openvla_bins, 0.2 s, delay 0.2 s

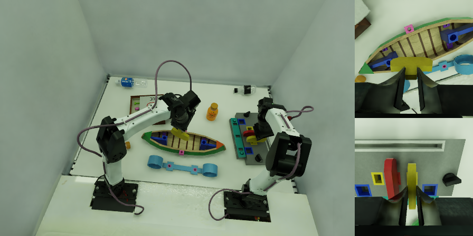R 422 101 965, 40 51 76, 1 82 -57, 14. L 19 49 896, 18 24 95, 87 41 -27, 22. Camera 944, 2 -56 -83

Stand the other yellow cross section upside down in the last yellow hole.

128 128 128 128 128 128 0 128 128 128 128 129 128 0
